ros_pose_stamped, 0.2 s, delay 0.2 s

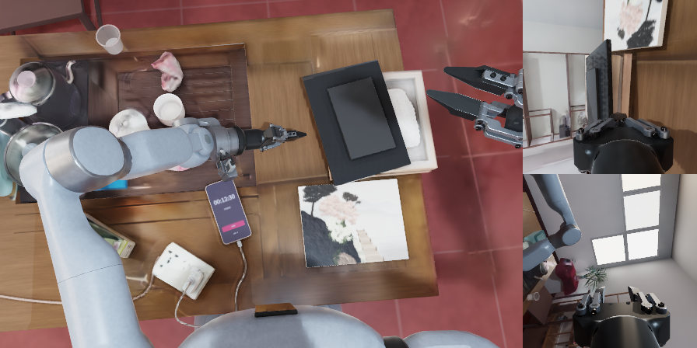R 344 -194 698, 41 91 0, 13 -6 99, 44. L 493 -116 73, 14 -91 -40, -6 39 -92, 0. Camera 166 15 1139, 22 -2 -98, -8 -100 0
right_pose: {position: {x: 0.3444, y: -0.1943, z: 0.6976}, orientation: {x: 0.195, y: 0.679, z: 0.701, w: 0.099}}
right_gripper: {position: 0.0438}
left_pose: {position: {x: 0.4930, y: -0.1161, z: 0.0729}, orientation: {x: -0.061, y: 0.834, z: -0.547, w: 0.041}}
left_gripper: {position: 0.0000}

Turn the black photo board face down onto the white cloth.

right_pose: {position: {x: 0.3446, y: -0.1943, z: 0.6975}, orientation: {x: 0.195, y: 0.679, z: 0.701, w: 0.099}}
right_gripper: {position: 0.0441}
left_pose: {position: {x: 0.4960, y: -0.1392, z: 0.0776}, orientation: {x: -0.061, y: 0.836, z: -0.544, w: 0.039}}
